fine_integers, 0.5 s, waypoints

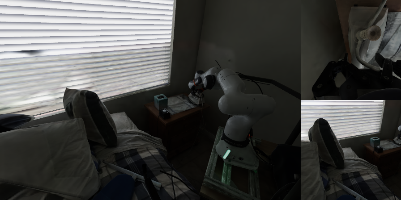R 395 -778 88, 8 -40 -91, 53 79 -30, 74. Camera 98 761 816, 45 -75 -48, -86 -51 0
39503,-77780,8827,7788,27985,-5519,7412

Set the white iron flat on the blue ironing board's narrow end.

39685,-78643,9235,7644,27843,-5605,7410
